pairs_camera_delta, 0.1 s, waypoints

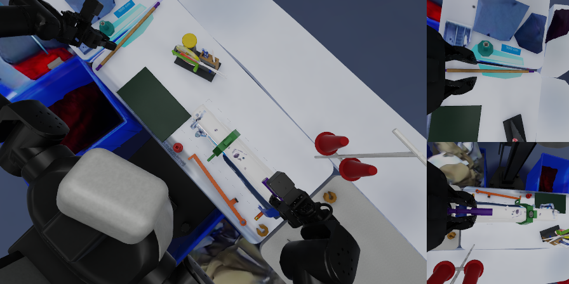R 200 161 809, -13 -7 99, 73 -68 5, 23. L -423 -415 1072, 23 -19 95, 75 66 -5, 37. Camera 1104, 0 -7 -100

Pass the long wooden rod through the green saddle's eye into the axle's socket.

R: position x=+1 y=+0 z=+0 rotation rx=+0.0 ry=+0.3 rz=+0.1 grip=-23 | L: position x=+0 y=+0 z=+0 rotation rx=+0.2 ry=+0.0 rz=+0.3 grip=-1
